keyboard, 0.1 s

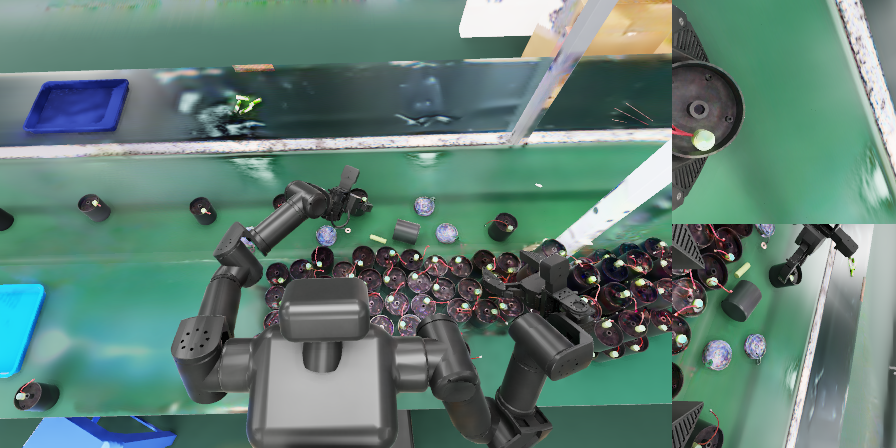R 406 937 381, -32 57 76, 92 -1 39, 108. L 53 1174 706, 27 82 50, 88 0 -48, 74. Camera 1227, -2 89 46, 100 2 0

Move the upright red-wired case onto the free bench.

L> a6 r16 s8 e2 x15
